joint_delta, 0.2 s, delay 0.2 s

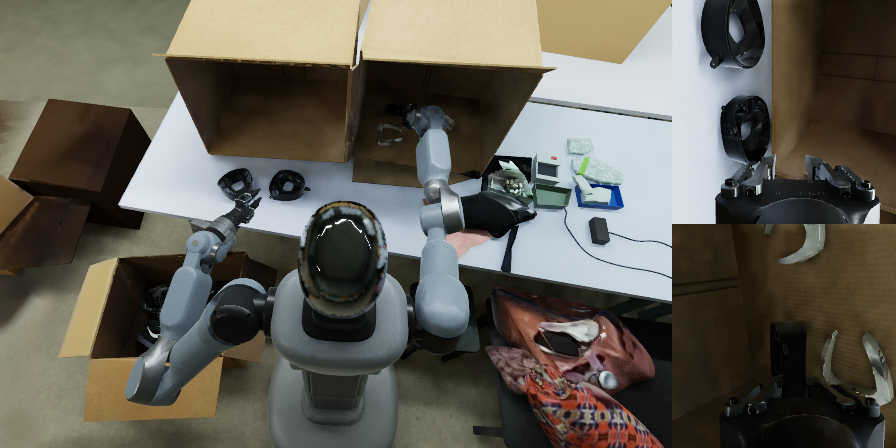R joints 8 81 7 25 128 1 43, 892 -214 136, 73 16 -66, -68 17 -71, 21. L joints 91 -49 -53 -126 -145 7 -32, 463 290 170, 86 -33 -39, 41 0 91, 34. Camera -190 5 1242, 46 2 -89, 6 -100 1

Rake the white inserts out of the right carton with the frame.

R519506499458501490494479 L500500500500500500500501
